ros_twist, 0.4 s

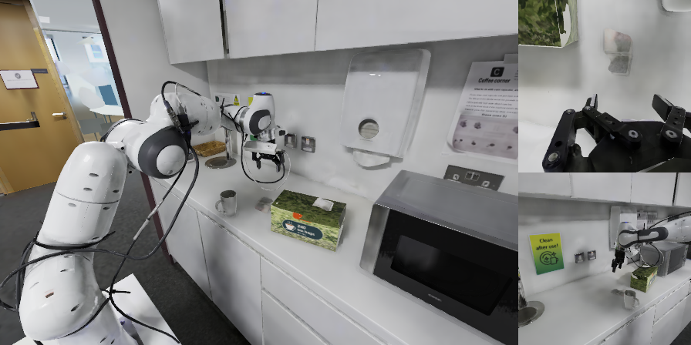R 747 65 168, 15 5 -99, -31 95 0, 88. Camera 54 -540 587, 65 63 -42, 68 -73 -3

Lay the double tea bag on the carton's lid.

twist: {linear: {x: 0.001, y: 0.009, z: -0.174}, angular: {x: 0.00, y: -0.01, z: 0.00}}
gripper: {position: 0.087}
